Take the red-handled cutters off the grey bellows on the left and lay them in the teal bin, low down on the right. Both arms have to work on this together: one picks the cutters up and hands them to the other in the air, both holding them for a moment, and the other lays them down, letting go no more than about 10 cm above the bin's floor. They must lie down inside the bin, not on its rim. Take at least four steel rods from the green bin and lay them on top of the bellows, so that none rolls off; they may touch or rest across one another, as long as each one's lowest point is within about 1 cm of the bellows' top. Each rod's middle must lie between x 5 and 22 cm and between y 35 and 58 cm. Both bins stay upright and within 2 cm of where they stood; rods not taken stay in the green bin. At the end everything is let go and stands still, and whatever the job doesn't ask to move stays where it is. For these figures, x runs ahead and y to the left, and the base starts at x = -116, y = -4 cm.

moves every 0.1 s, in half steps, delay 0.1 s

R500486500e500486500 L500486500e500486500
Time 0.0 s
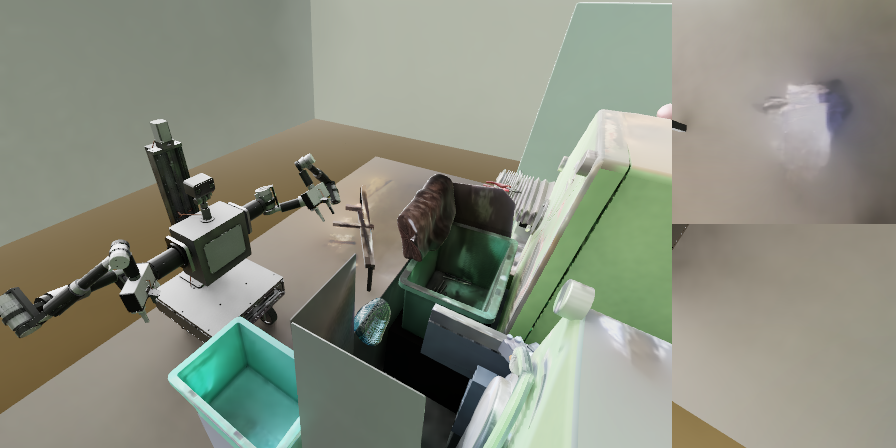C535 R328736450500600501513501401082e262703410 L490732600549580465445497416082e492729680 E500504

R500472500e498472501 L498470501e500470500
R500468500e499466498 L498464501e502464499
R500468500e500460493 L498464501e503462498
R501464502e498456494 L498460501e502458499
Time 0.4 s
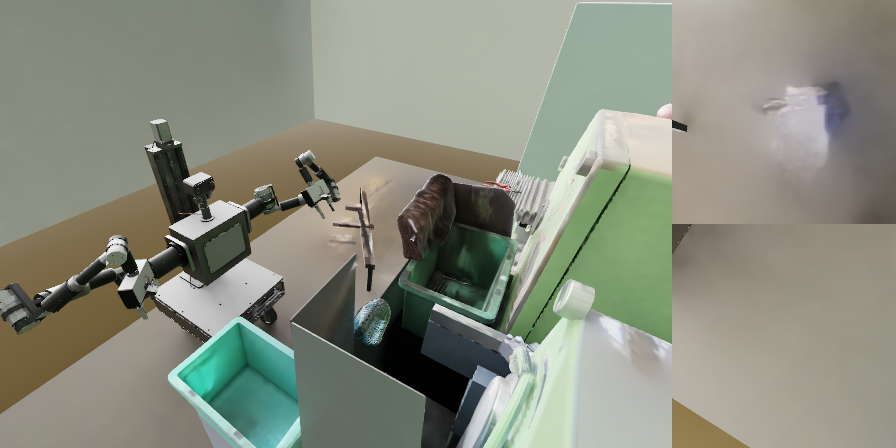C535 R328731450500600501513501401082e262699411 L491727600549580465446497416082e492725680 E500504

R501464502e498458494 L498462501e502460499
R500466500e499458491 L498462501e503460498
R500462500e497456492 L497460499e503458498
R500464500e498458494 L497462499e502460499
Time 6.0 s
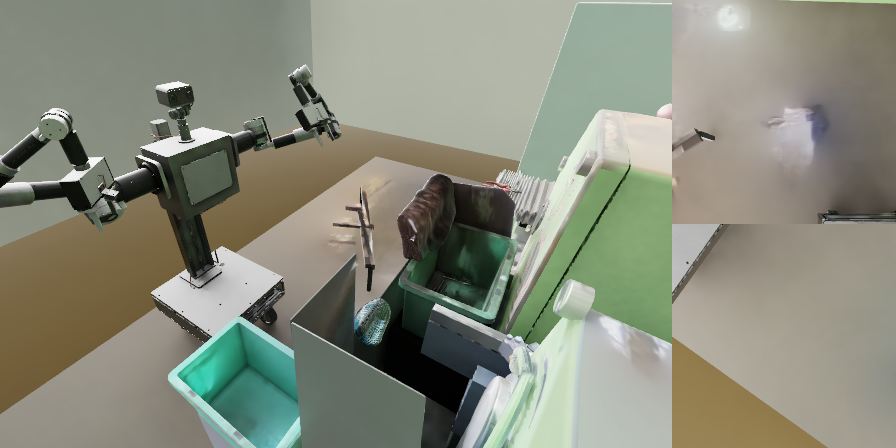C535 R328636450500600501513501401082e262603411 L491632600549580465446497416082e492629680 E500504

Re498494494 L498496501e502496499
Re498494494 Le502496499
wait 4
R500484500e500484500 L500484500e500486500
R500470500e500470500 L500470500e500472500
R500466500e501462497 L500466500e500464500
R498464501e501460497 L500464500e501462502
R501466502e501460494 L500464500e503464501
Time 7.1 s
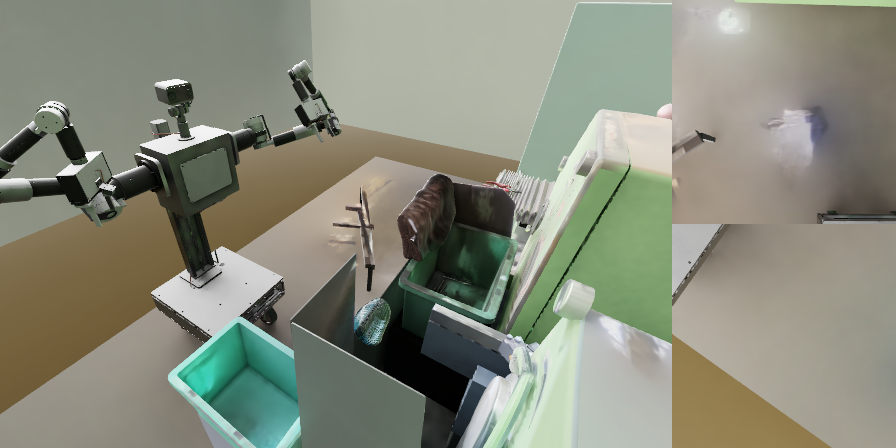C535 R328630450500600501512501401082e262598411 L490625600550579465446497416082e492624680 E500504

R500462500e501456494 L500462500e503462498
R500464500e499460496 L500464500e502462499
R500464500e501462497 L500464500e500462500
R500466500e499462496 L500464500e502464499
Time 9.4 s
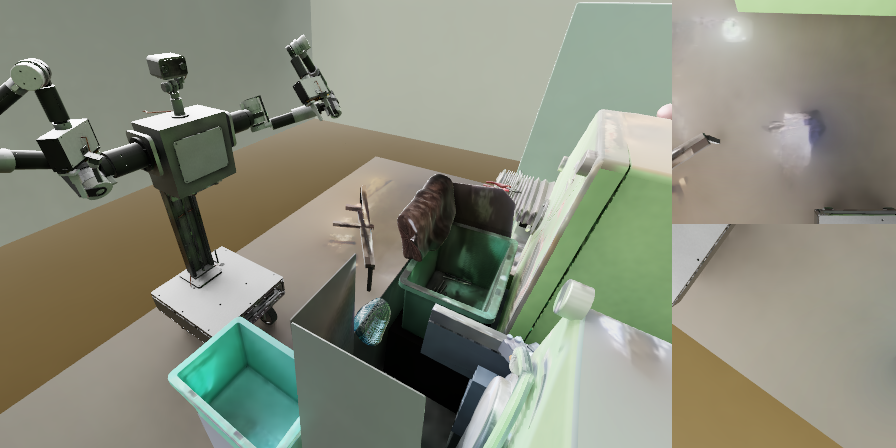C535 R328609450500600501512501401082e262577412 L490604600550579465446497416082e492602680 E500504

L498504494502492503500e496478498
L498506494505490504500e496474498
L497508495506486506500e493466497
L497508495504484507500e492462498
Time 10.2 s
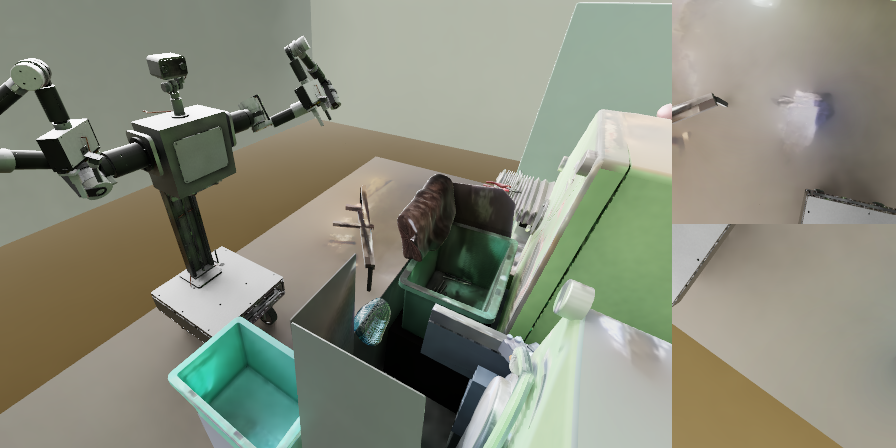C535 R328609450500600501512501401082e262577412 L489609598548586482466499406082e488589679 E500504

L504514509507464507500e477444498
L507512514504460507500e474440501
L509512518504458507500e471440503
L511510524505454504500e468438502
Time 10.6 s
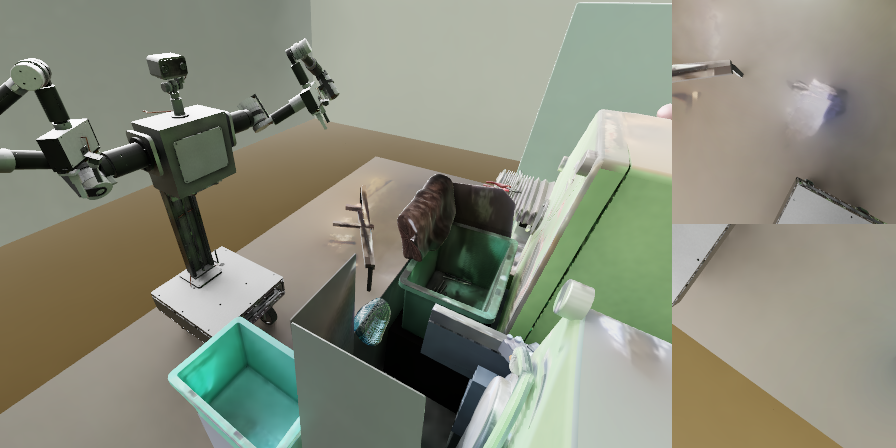C535 R328609450500600501512501401082e262577412 L490612600545589498493502400082e483577679 E500504

L513508530502450503500e465438505
L515506536502446503500e461440507
L516504542501442502500e458440506
L518500545500438500500e455442508
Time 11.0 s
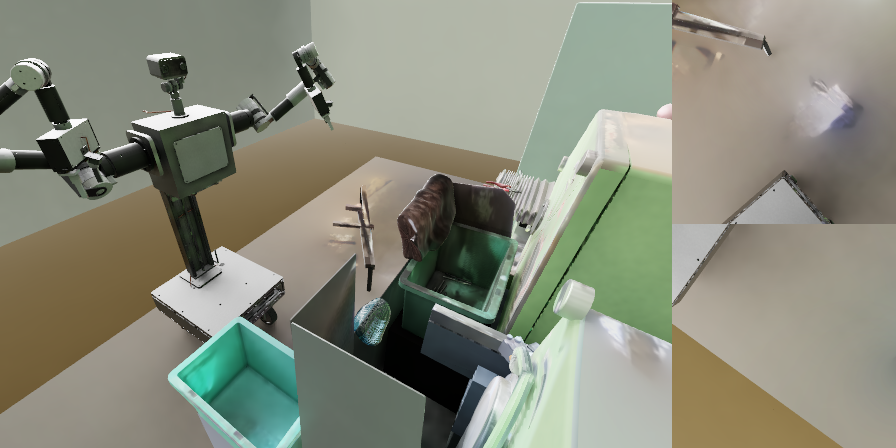C535 R328609450500600501512501401082e262577412 L493615608538591519537504407082e475563680 E500504

L517498551497436499500e453444512
L518496555496434498500e451446516
L516492559495432496500e448450516
L515490562492430496500e447454519
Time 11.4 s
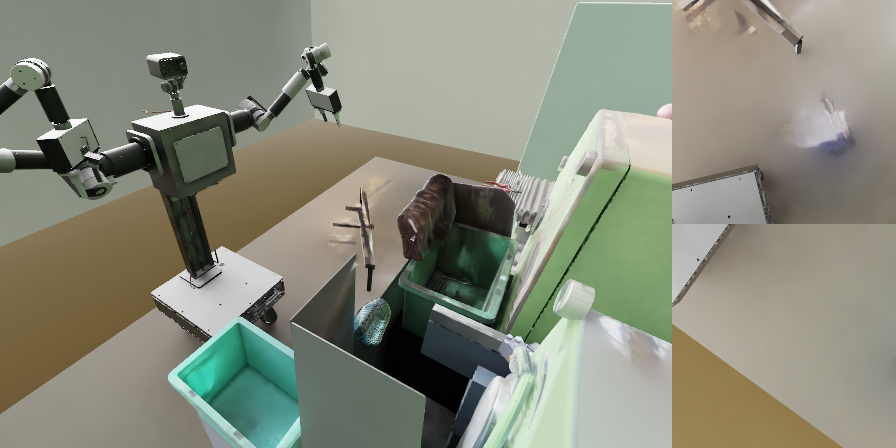C535 R328609450500600501512501401082e262577412 L496615618528591531573501432082e466553682 E500504

L515490565491430494500e447456519
L511488567491428494500e447460519
L509486567491428494500e449464517
L510486568490428492500e448468520
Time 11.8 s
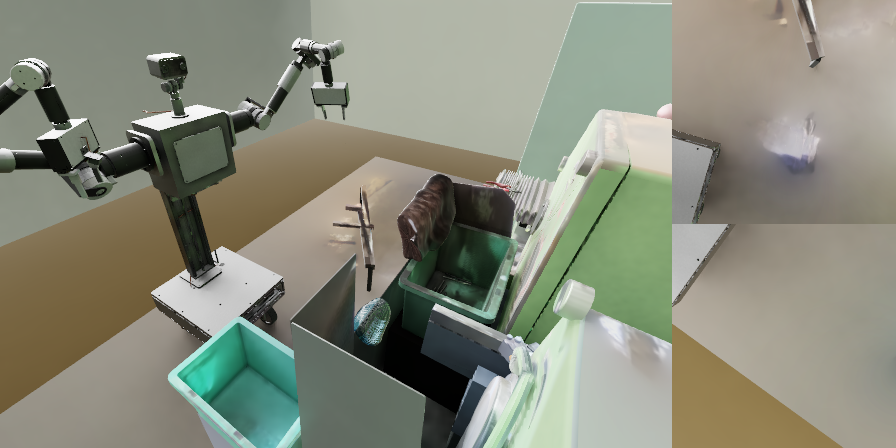C535 R328609450500600501512501401082e262577412 L499613631513592536598495479082e456545686 E500504

L507486568490432492500e450472522
L504486567488432493500e448474523
L503488565488432493500e451478524
L500488565488434493500e454482524
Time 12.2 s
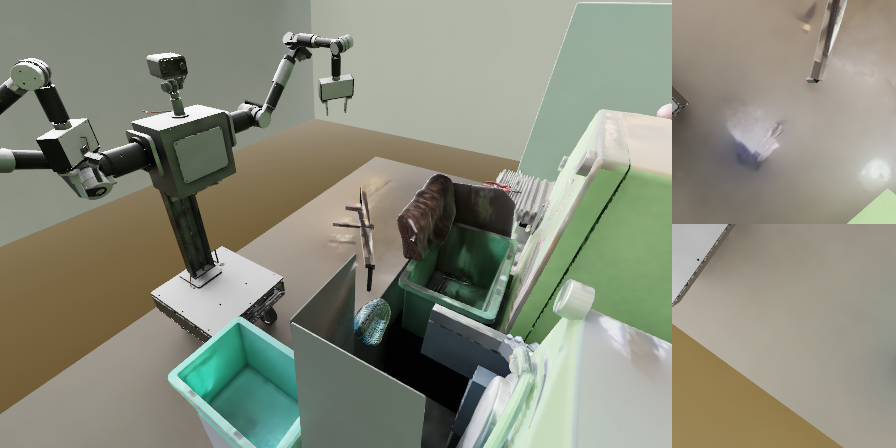C535 R328609450500600501512501401082e262577412 L500611647498595530592490538082e444539692 E500504

L499488563489438495500e456484525
L499490559488442496500e458488523
L498492554488444496500e460490522
L497494553491448497500e464492522
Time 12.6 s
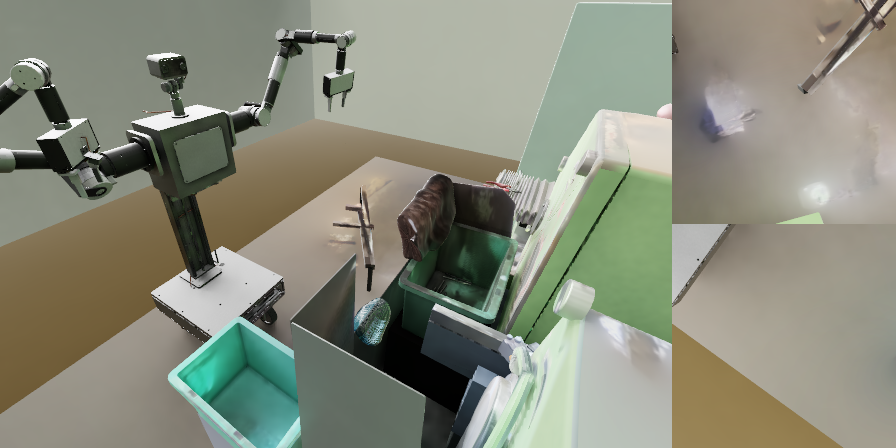C535 R328609450500600501512501401082e262577412 L500609659490598519566492574082e435536696 E500504

L497496545491456497500e467494520
L496496541491460497500e469496518
L496496537492464498500e475496517
L497496531493470500500e480498513
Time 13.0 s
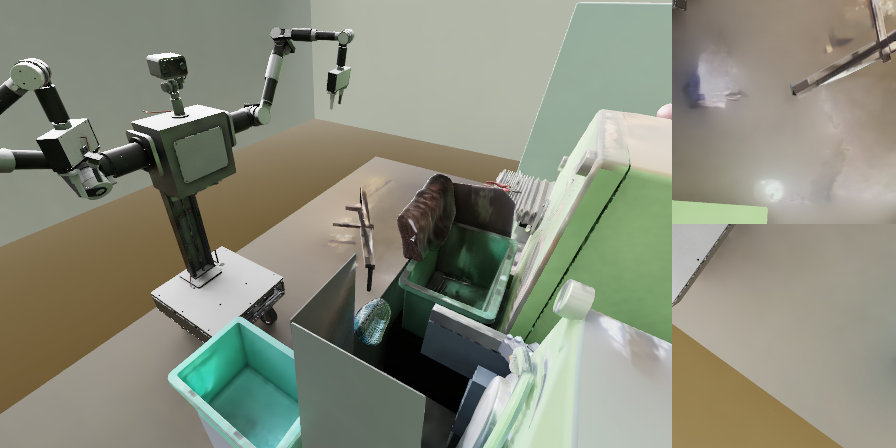C535 R328609450500600501512501401082e262577412 L499609668487599509540497592082e429535700 E500504

L497498524496476501500e485498510
L497498517496484501500e488498508
L499498510497492499500e492498506
L501498504e497500502
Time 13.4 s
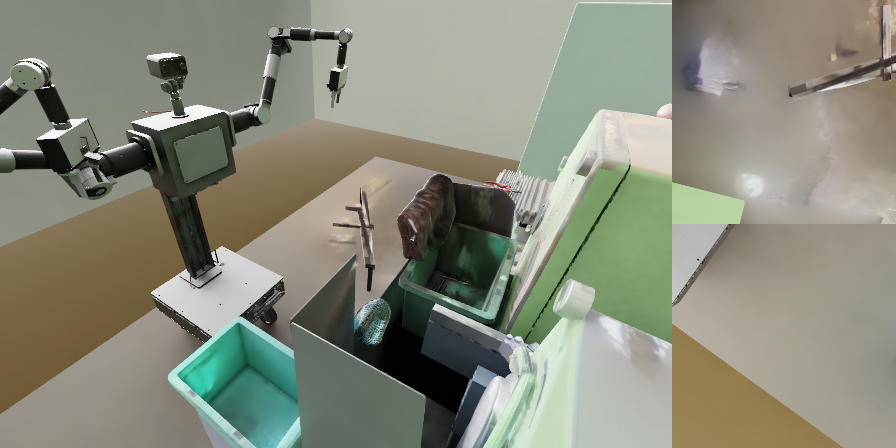C535 R328609450500600501512501401082e262577412 L498609671486599504529500596082e427535702 E500504

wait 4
B505501497
B510503495
B515504493
B518506492
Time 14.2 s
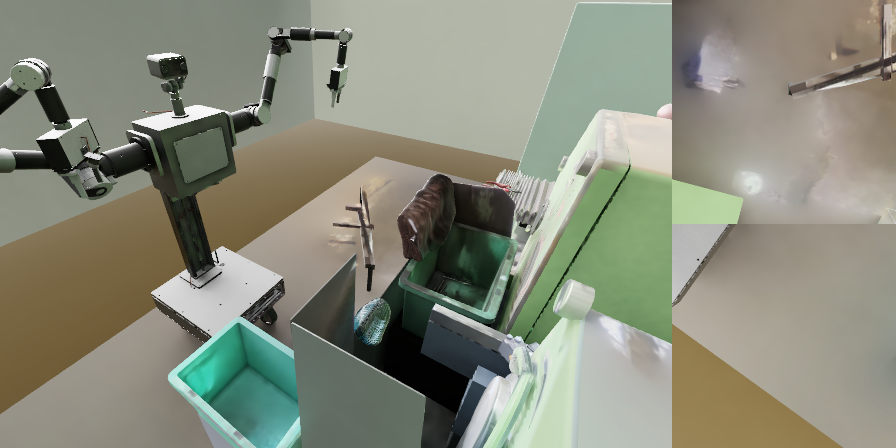C535 R329609450500600501512501401082e262577412 L499608671486599504528500596082e427535701 E500504

B519506491
B519507491
B519507490
B519507490
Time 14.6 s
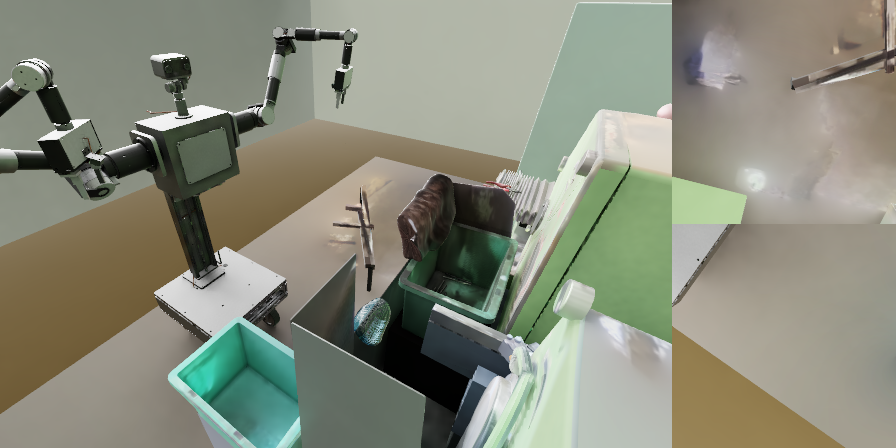C535 R331609448500600501511501401082e264577411 L505608667487599504530500595082e434535698 E500504

B520507491
B520507491
B520507491
B519507491
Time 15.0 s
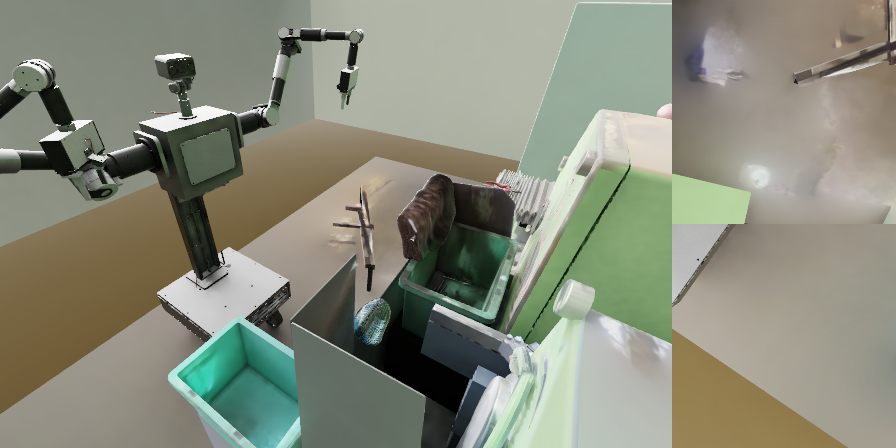C535 R333609447500600501509501400082e265577411 L511608662487599505532500595082e440535695 E500504

B519507491
B519507490
B519507490
B520507490
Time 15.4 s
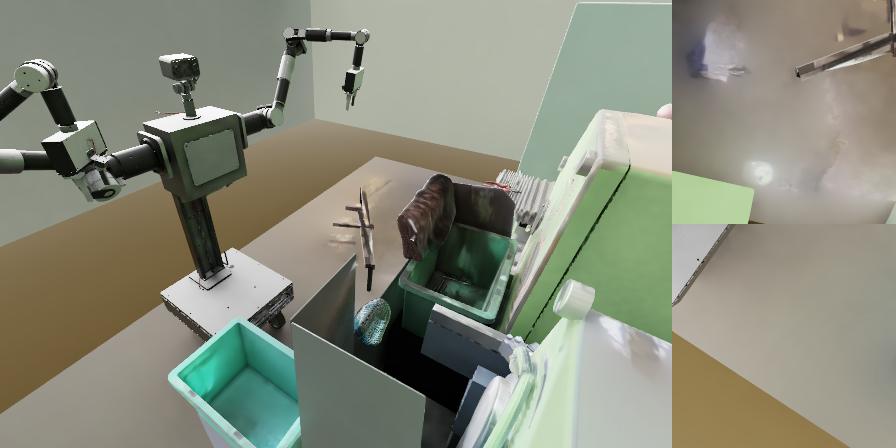C535 R335609446500600501507501400082e267577411 L517608657487599505533500594082e447535692 E500504

B520507490
B520506491
B519506491
B519507491
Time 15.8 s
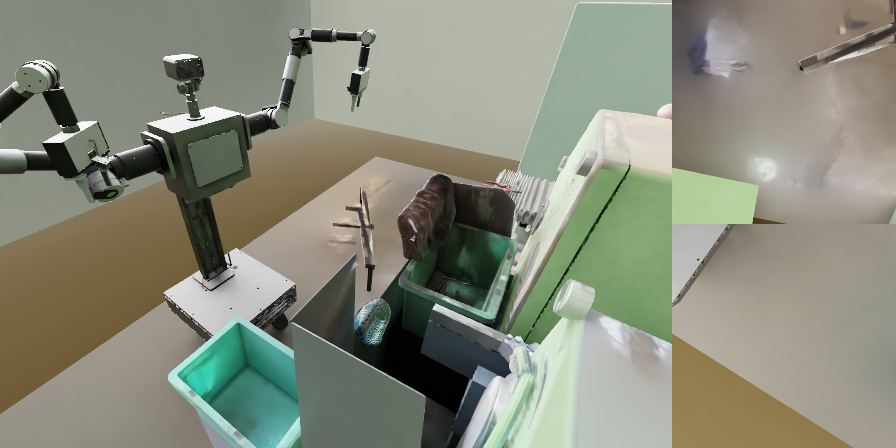C535 R338609444500600501505501400082e269577410 L524608652487599505535500594082e455535687 E500504

B519507491
B519507491
B519507490
B519507490
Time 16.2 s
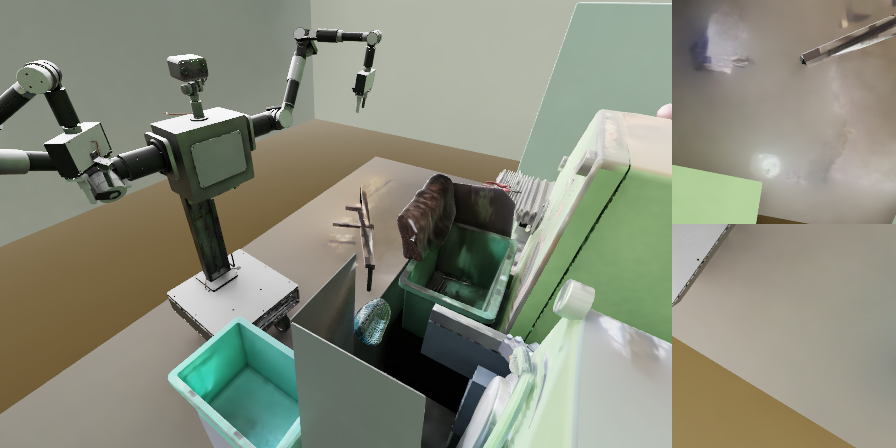C535 R340609442500600501503501400082e270577410 L530608647487599505537500593082e461535684 E500504

B519507490
B519507490
B519507491
B519507491
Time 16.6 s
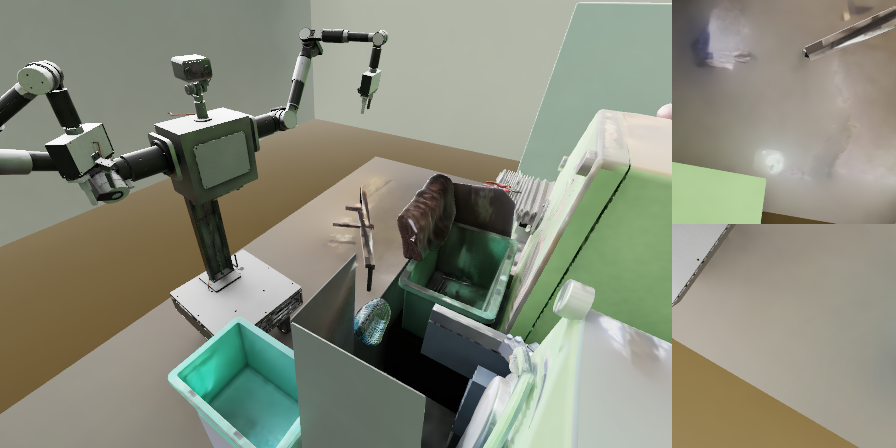C535 R342609441500600501501501400082e272577410 L536608642487599506539500592082e467535680 E500504

B519507491
B520507491
B520507491
B520507491
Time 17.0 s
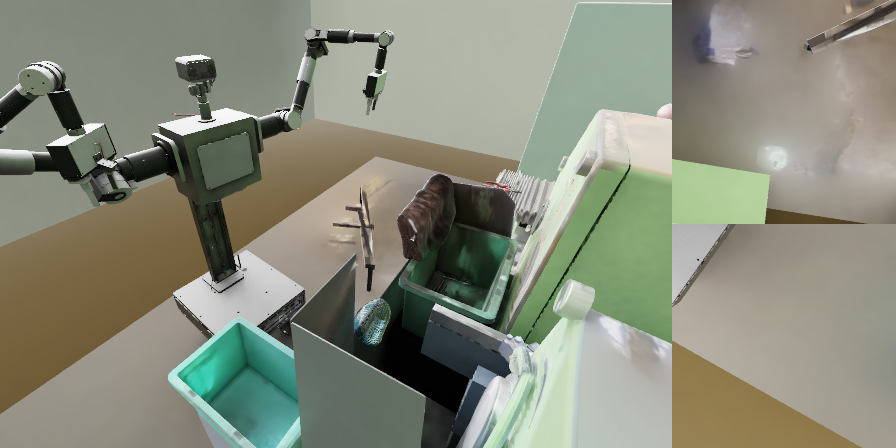C535 R344609439500600501500501400082e273577409 L541608637487599506540500592082e473535677 E500504

B519507490
B519507490
B519507490
B519507490
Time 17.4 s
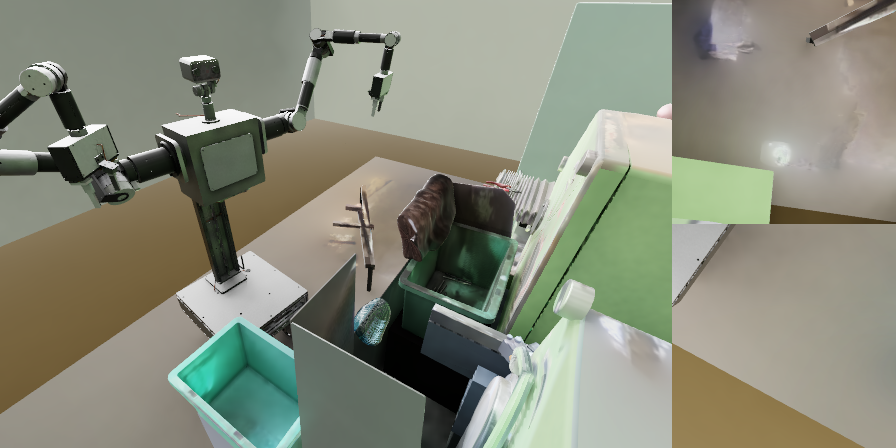C535 R346609438500600501498501400082e275577409 L546608632487599506542500591082e479535672 E500504

B519507491
B519507491
B519507491
B519507491
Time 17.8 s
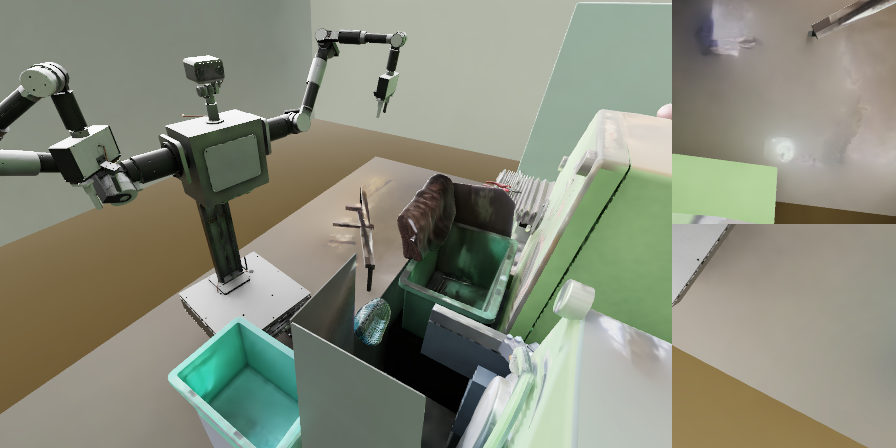C535 R348609436500600501496501400082e276577408 L552608627487599506543500590082e486535668 E500504

B519507491
B519507491
B519507491
B519507490
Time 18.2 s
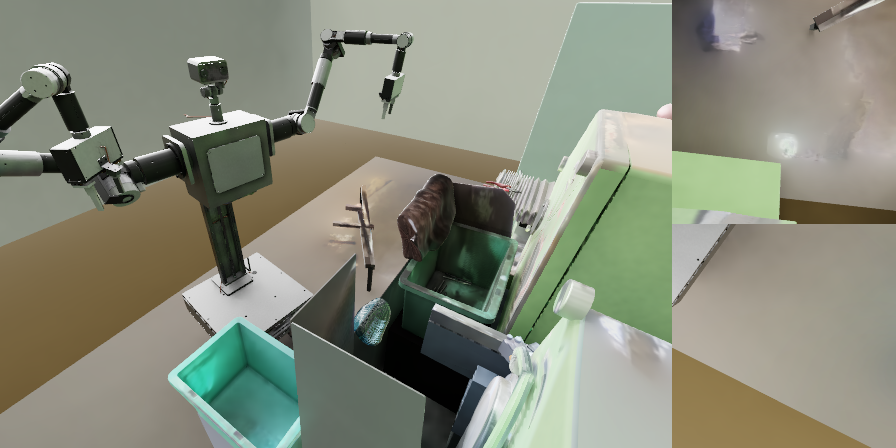C535 R350609434500600501494501400082e278577408 L557608621487599506545500589082e492535664 E500504

B519507490
B519507490
B519507490
B519507491
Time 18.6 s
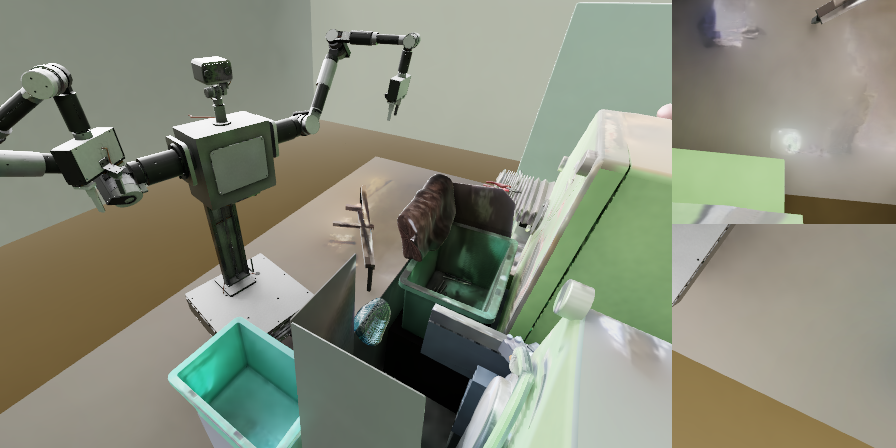C535 R352609432500600501493501400082e279577408 L563608616488599507546500589082e498535660 E500504

B519507491
B519507491
B519507491
B519507491
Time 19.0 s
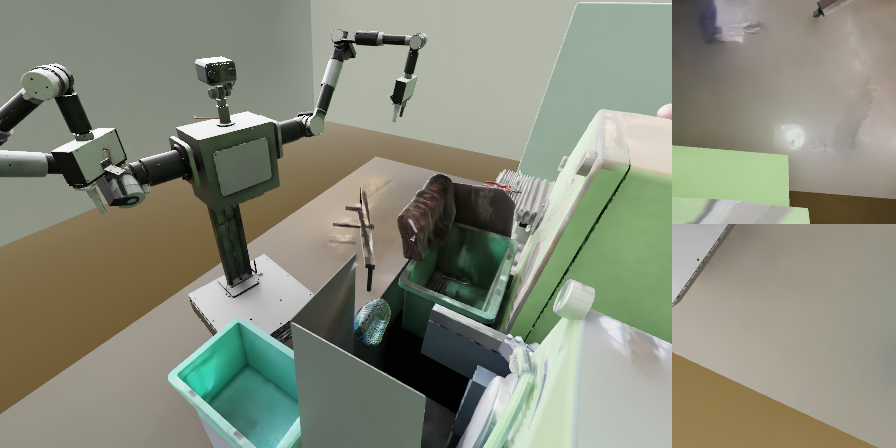C535 R354609430500600501491501400082e281577407 L569608609488599507548500588082e505535655 E500504

B519507491
B519507490
B519507490
B519507490
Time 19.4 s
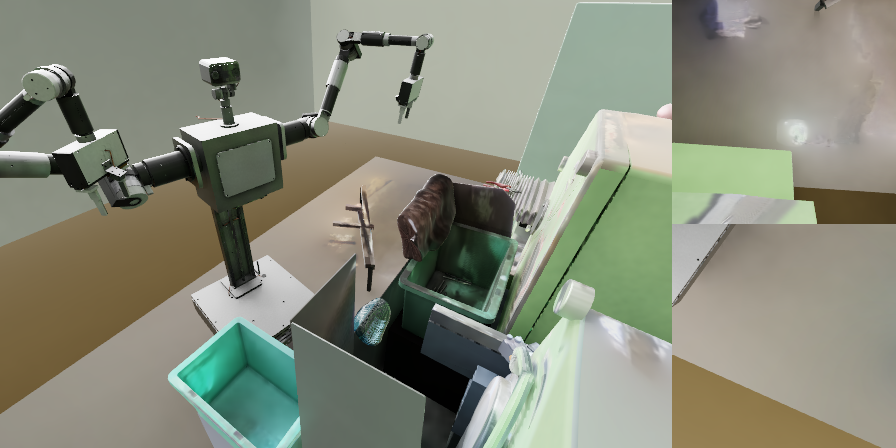C535 R356609428500600501489501401082e283577406 L574608604488599507550500587082e511535650 E500504

B519507491
B519507491
B519507491
B519507491
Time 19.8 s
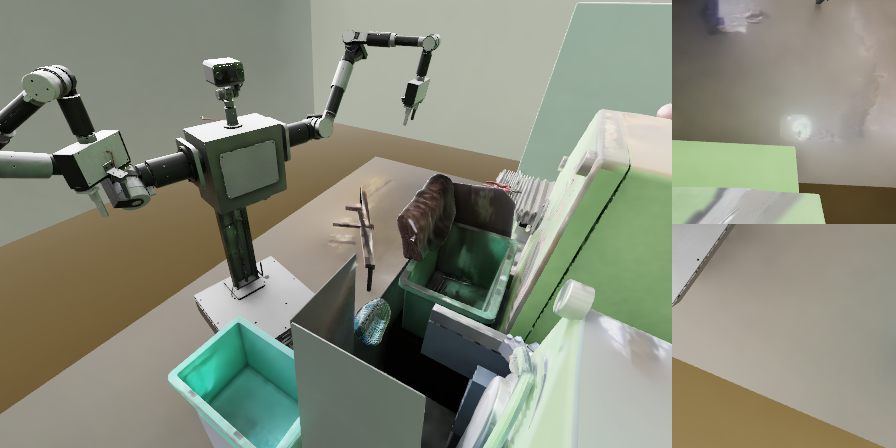C535 R358609427500600501487501401082e284577406 L578608599488599507551500586082e516535646 E500504

B519507491
B519507491
B519507491
B519507490
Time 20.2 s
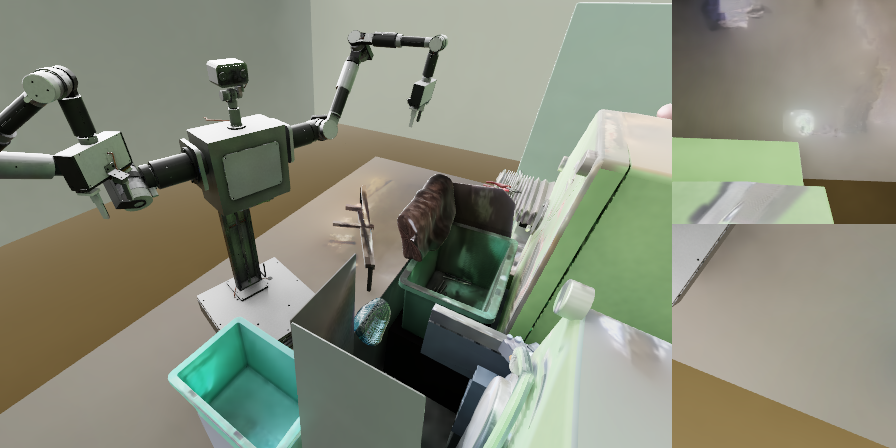C535 R360609425501600501486501401082e286577405 L583608593488599508553500585082e521535641 E500504

B519507490
B519507490
B519508490
B519508491
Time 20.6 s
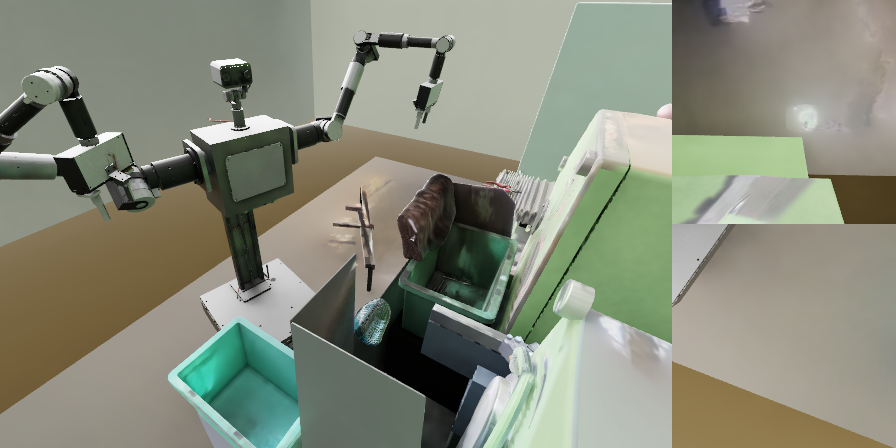C535 R362609423501600501483501401082e287577405 L588608586488599508554500584082e528535636 E500504

B519508491
B519507491
B519507491
B519507491
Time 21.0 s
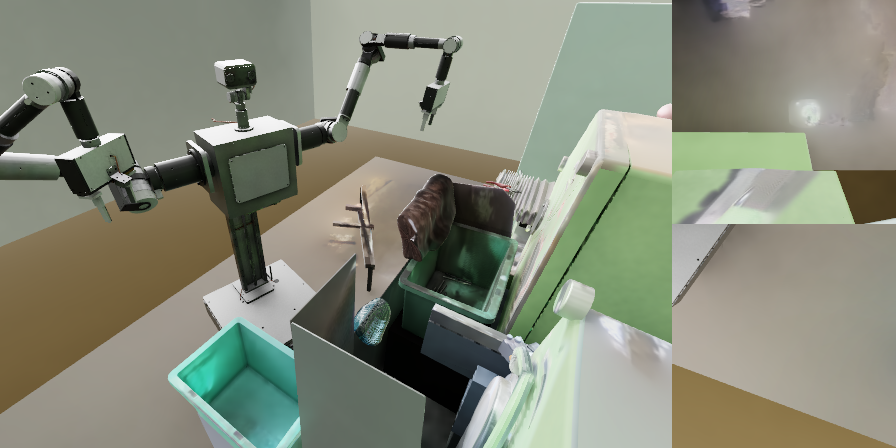C535 R364609421501600501482501402082e289577404 L593608580488599508556500583082e534535631 E500504

B519507490
B519507490
B519507491
B519507491
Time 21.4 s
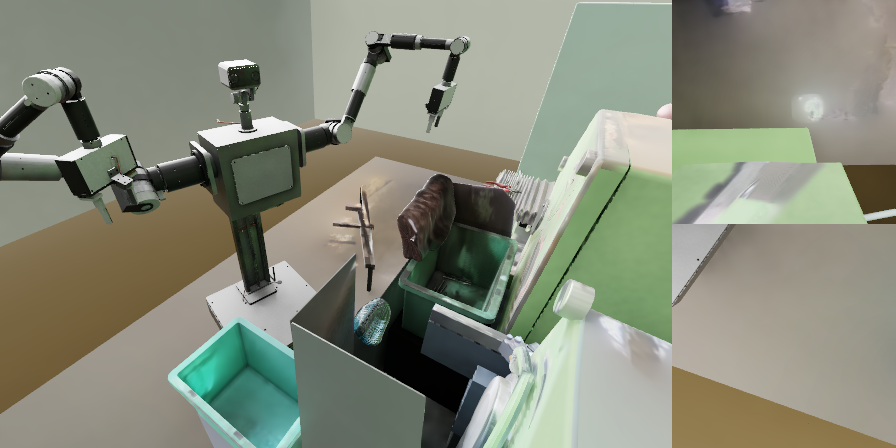C535 R366609419501600501480501402082e290577403 L597608575488599508557500582082e539535626 E500504

B519507491
B519506490
B519506490
B519506491
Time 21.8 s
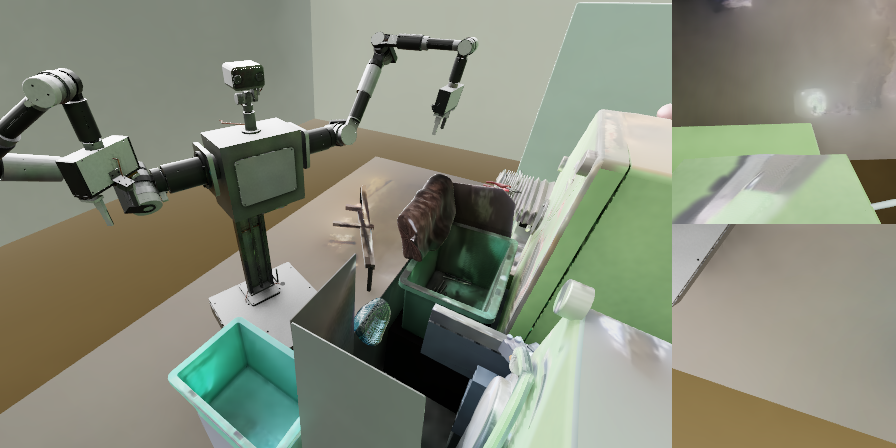C535 R367609417501600501478501402082e292577403 L602608569489599508559500581082e544535621 E500504

B519506491
B519506491
B519506491
B519506491
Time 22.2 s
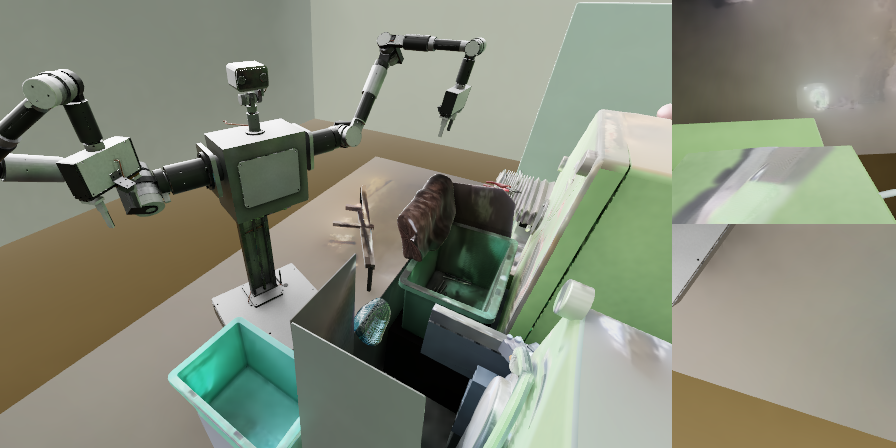C535 R369609415501600501477501403082e294577402 L606608563489599509560500580082e550535616 E500504

B519505490
B520505490
B520505490
B520505491
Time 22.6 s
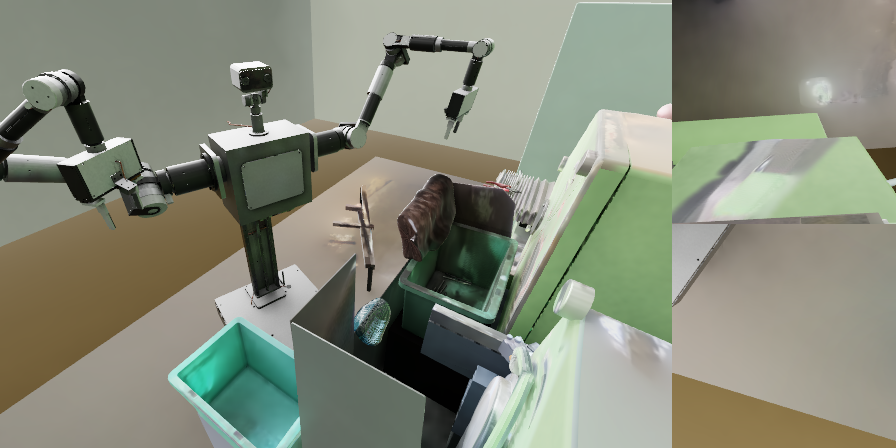C535 R371609413501600501475501403082e295577402 L611608556489599509561500579082e555535611 E500504

B520505491
B520504491
B520504491
B520504490
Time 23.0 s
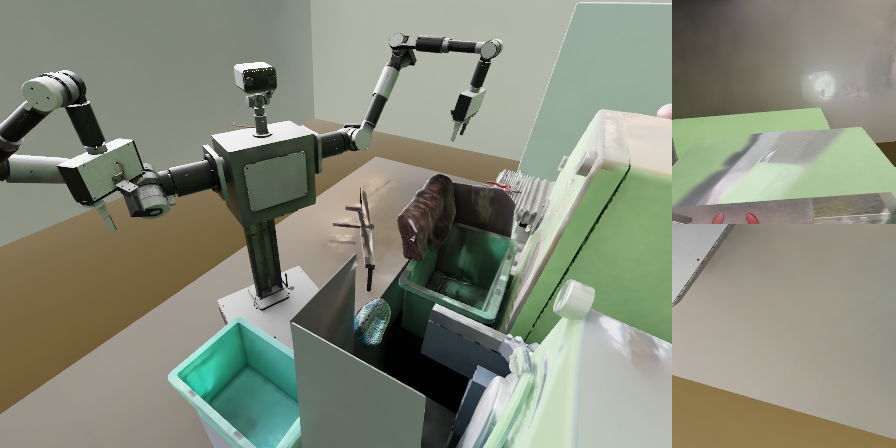C535 R373609411501600501473501404082e297577401 L616608549489599509563500578082e561535605 E500504

B520505490
B520505490
B520505491
B520505491
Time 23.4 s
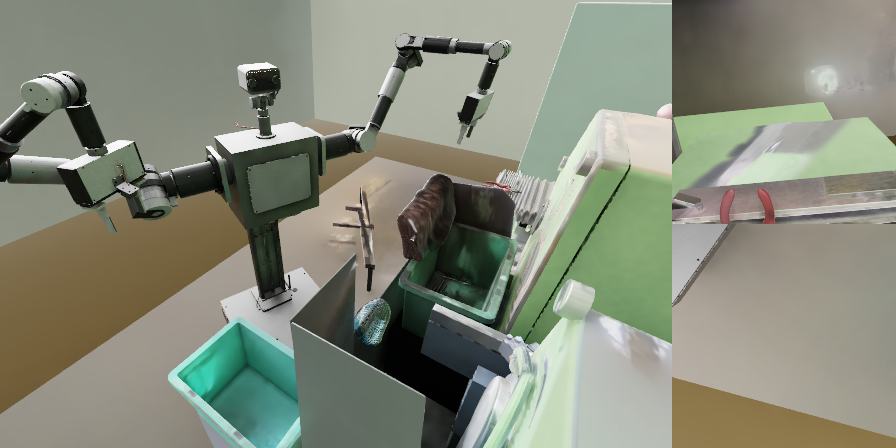C535 R375609409501600501471501404082e298577400 L620608542489599509564500576082e566535599 E500504

B519504491
B519504491
B519504491
B520505491
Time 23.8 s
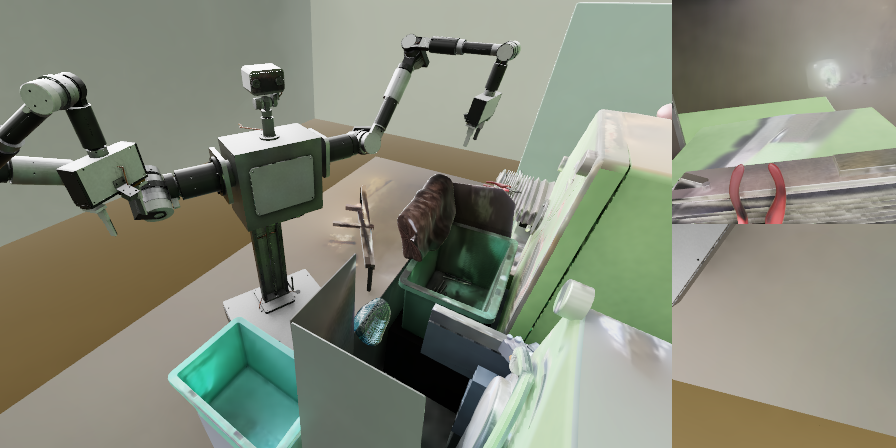C535 R376609407501600501470501405082e299577399 L623608537489599509566500575082e570535595 E500504

B520505490
B520505490
B520505490
B520504490
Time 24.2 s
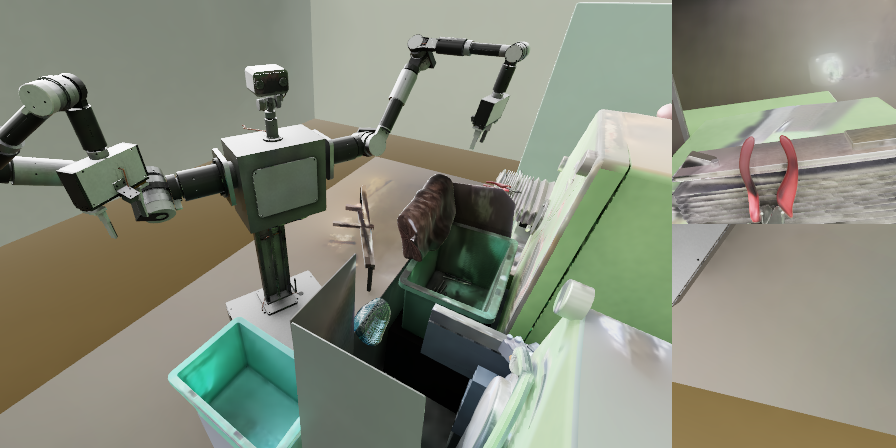C535 R378609404501600501468501405082e301577399 L627608529490599510567500574082e576535588 E500504

B520504491
B520504491
B520505491
B520505491
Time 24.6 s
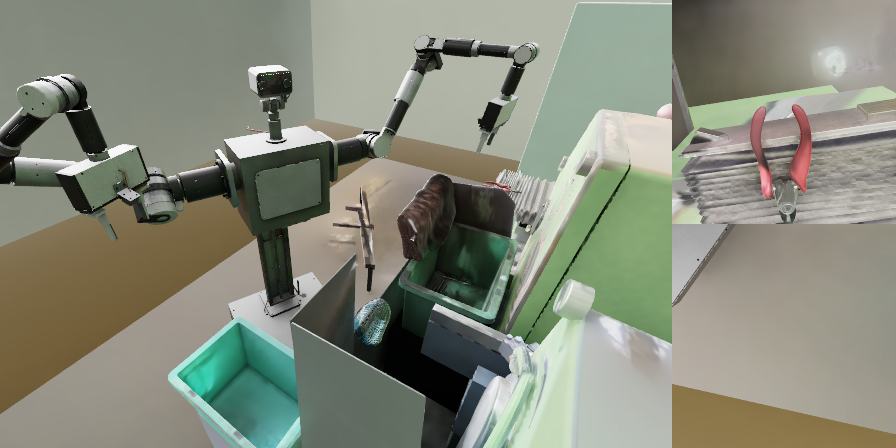C535 R379609402501600501466501406082e302577398 L630608523490599510568500573082e580535583 E500504

B520505491
B520505491
B520505490
B520505490
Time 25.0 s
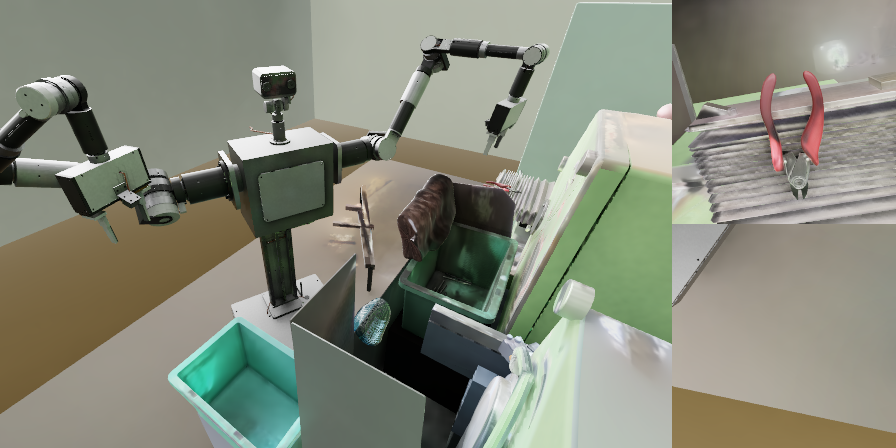C535 R380609400501600501465501406082e304577397 L634608517490599510570500572082e584535577 E500504

B515503493
B510502496
B506500497
hold
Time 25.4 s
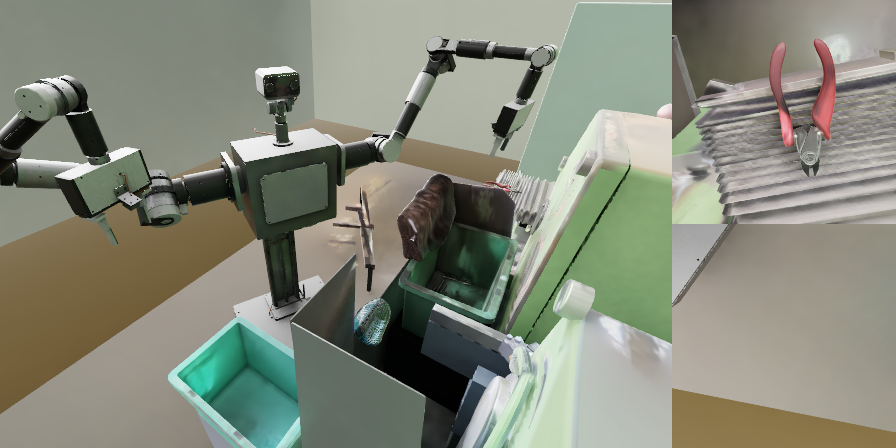C535 R382609398501600501463501407082e305577396 L637608511490599510571500571082e588535573 E500504

hold
hold
hold
hold
E620674
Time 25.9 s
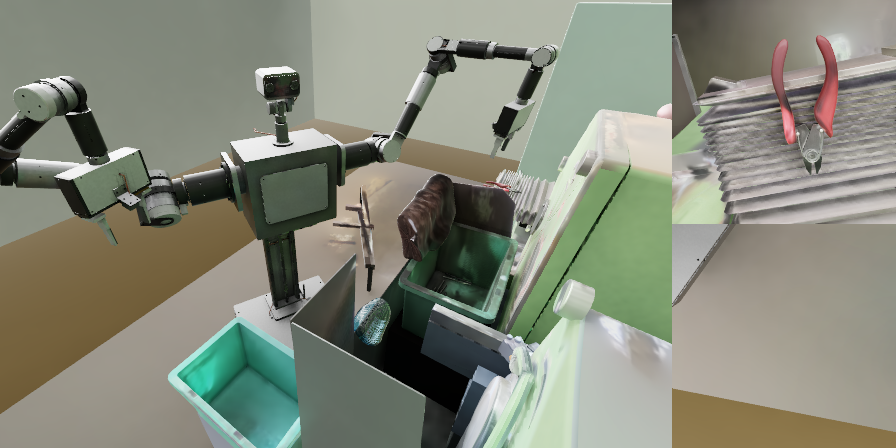C535 R381609398501600501463501407082e305577396 L637608511490599510571500571082e588535572 E503508

E620674
E577632
E521561
E502514
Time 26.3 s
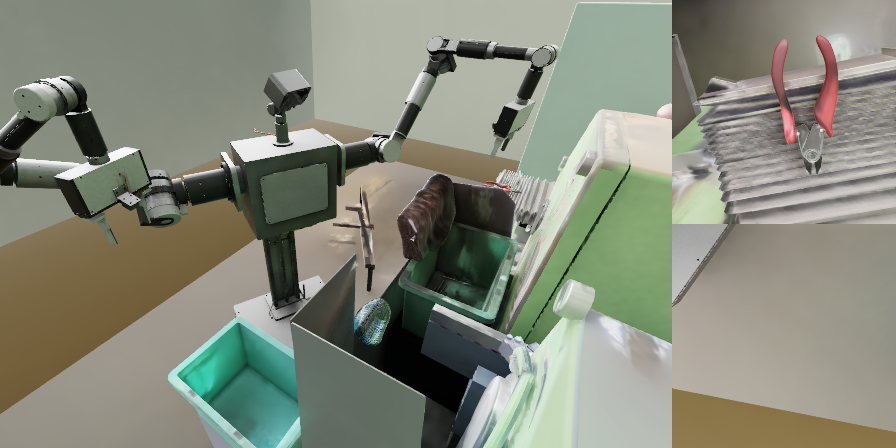C535 R381609398501600501463501407082e305577396 L637608511490599510571500571082e588535572 E524537

hold
hold
L503516500498498497494
L507532502495496494494
L511558504491492492500
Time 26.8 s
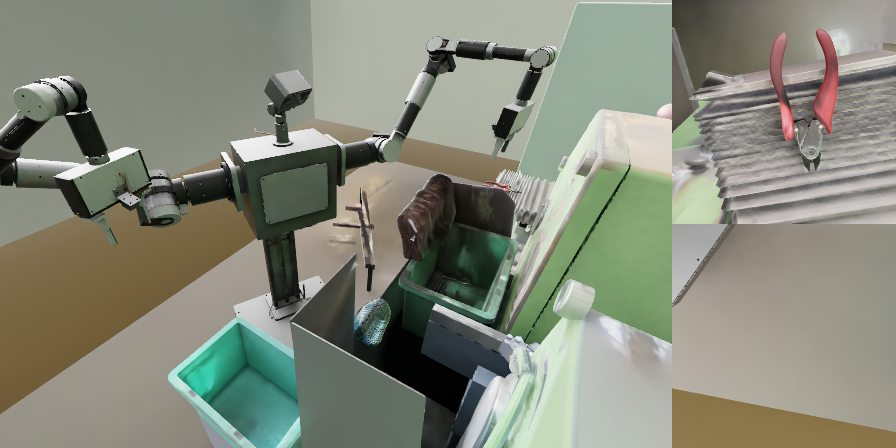C535 R381609398501600501463501407082e305577396 L638610510492599508570500572078e588535574 E524539

L515578503487490487500
L511576504488492489500
L511570504490492490500
L508550504491494492500
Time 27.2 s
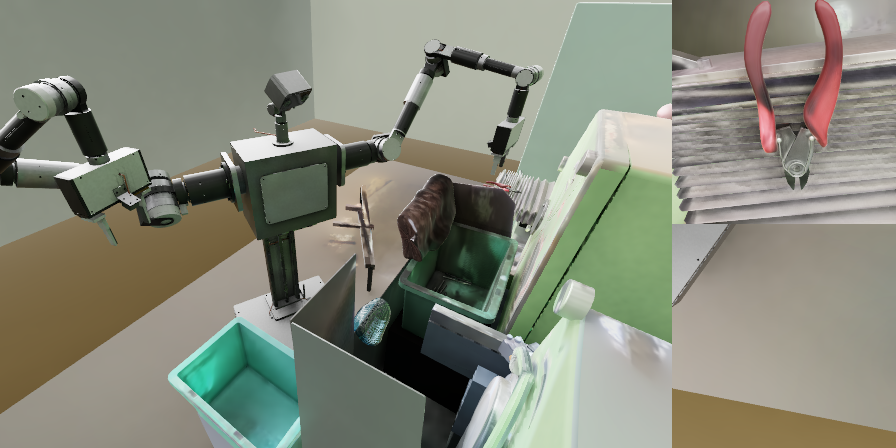C535 R381609398501600501463501407082e304577396 L641626511501600500565500576077e588538581 E524539

L502532503495496494500
L503514500
hold
hold
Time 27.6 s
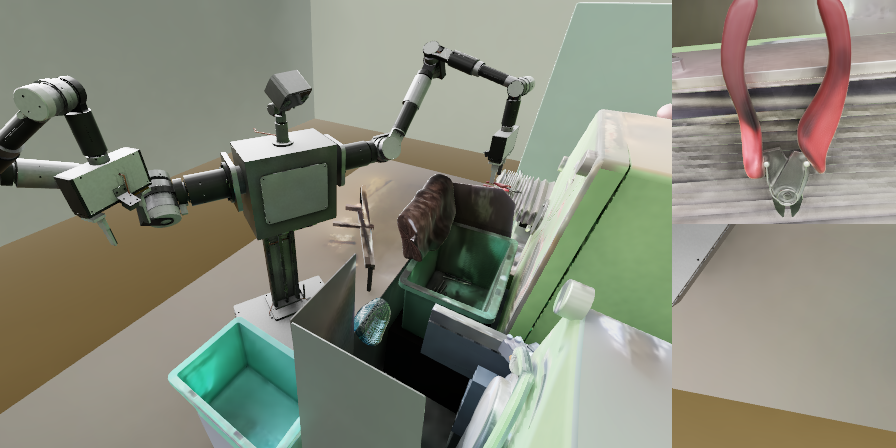C535 R381609398501600501463501407082e304577396 L642632511504600497563500578077e588540585 E524539

hold
L502512499
L502524499
L502528499
L503530498497500500500
